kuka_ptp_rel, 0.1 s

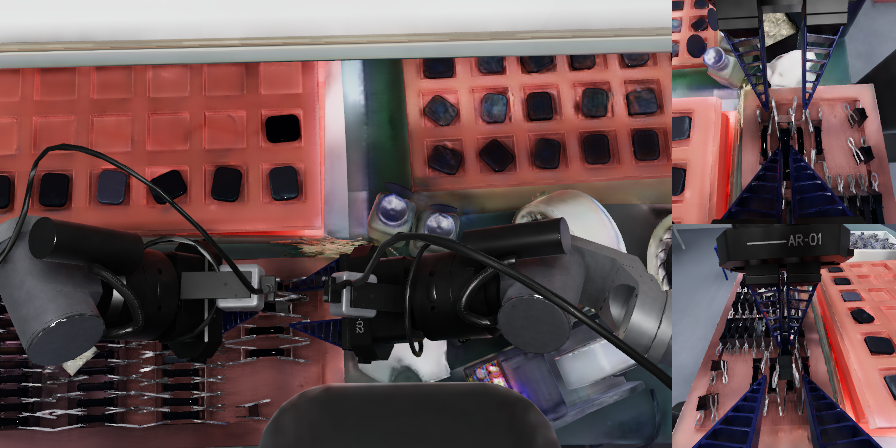R joints -36 -54 59 -118 -90 31 -139, 245 51 100, -1 89 -45, 100 0 -1, 37. L joints -25 70 -36 -131 81 57 127, 246 101 99, 0 -60 -80, -100 0 -1, 9. Camera 142 9 1062, 20 0 -98, -2 -100 0

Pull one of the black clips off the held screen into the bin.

R: PTP_REL {A1 0.00, A2 -0.01, A3 0.00, A4 -0.07, A5 0.06, A6 -0.01, A7 0.10}
R: GRIP(31.3)
L: GRIP(0.0)
